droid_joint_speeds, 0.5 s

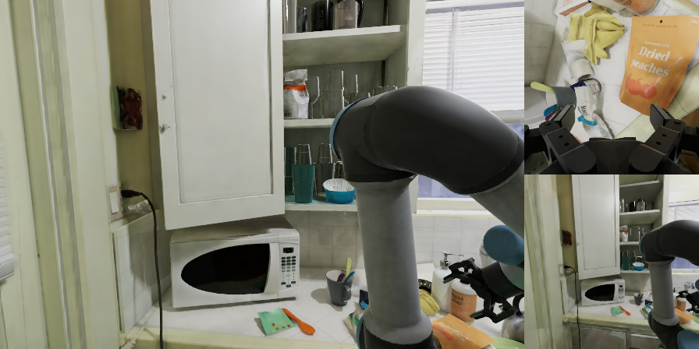R joints -291 -99 134 -110 -48 -27, 388 168 165, 5 70 -72, 2 -72 -70, 85. Camera -415 -144 577, 52 85 -11, 85 -52 -2

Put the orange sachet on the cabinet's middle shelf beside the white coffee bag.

[-0.10, 0.54, -0.07, -0.37, 0.14, 0.02, 0.00]
